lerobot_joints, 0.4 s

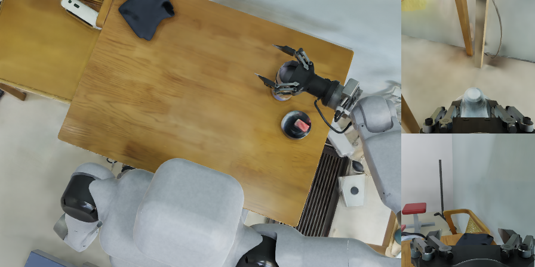R joints -103 -27 56 106 96 17 -46, 457 -77 1037, 20 96 -18, 98 -21 0, 87. L joints 83 -80 -14 -56 -27 -24 -19, 262 306 301, 74 28 -62, 35 -94 -1, 35. Camera 61 -43 2171, 14 5 -99, 34 -94 0
{"right_j1.pos": -102.6, "right_j2.pos": -26.8, "right_j3.pos": 55.7, "right_j4.pos": 106.2, "right_j5.pos": 95.9, "right_j6.pos": 17.2, "right_j7.pos": -46.2, "right_grip.pos": 99, "left_j1.pos": 82.9, "left_j2.pos": -80.4, "left_j3.pos": -13.5, "left_j4.pos": -56.0, "left_j5.pos": -27.4, "left_j6.pos": -23.7, "left_j7.pos": -19.0, "left_grip.pos": 40}

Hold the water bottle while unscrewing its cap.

{"right_j1.pos": -102.6, "right_j2.pos": -26.8, "right_j3.pos": 55.7, "right_j4.pos": 106.2, "right_j5.pos": 95.9, "right_j6.pos": 17.2, "right_j7.pos": -46.2, "right_grip.pos": 100, "left_j1.pos": 90.5, "left_j2.pos": -76.5, "left_j3.pos": -9.7, "left_j4.pos": -64.8, "left_j5.pos": -29.0, "left_j6.pos": -27.1, "left_j7.pos": -23.0, "left_grip.pos": 0}
